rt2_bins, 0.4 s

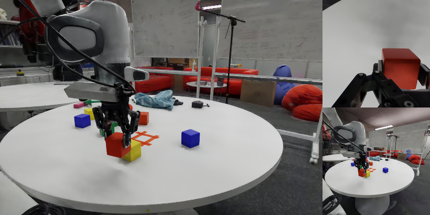R 355 -190 86, 1 0 -100, -21 98 0, 51. Camera 14 -579 322, 79 56 -26, 58 -81 0

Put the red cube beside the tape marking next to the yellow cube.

0 153 164 142 129 128 114 224
